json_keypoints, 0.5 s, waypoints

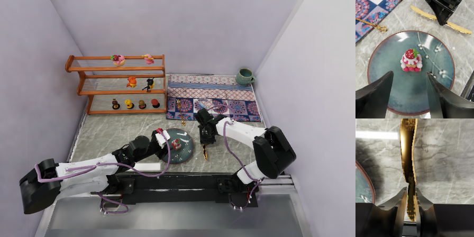R 214 -159 40, 21 3 -98, 3 -100 -2, 15. L 180 36 123, 53 -78 -34, -84 -55 -4, 54. Camera -122 8 859, 52 -2 -86, -2 -100 2
{"right": {"points": [188.5, -161.7, 156.8, 213.2, -141.0, 39.9, 214.1, -176.4, 39.2]}, "left": {"points": [116.4, 129.4, 163.2, 148.6, 15.4, 121.3, 210.5, 55.8, 124.5]}}

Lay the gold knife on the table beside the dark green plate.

{"right": {"points": [164.3, -143.8, 149.6, 192.5, -133.3, 33.0, 192.7, -153.3, 33.0]}, "left": {"points": [116.4, 129.4, 163.3, 148.5, 15.4, 121.2, 210.7, 56.0, 124.5]}}
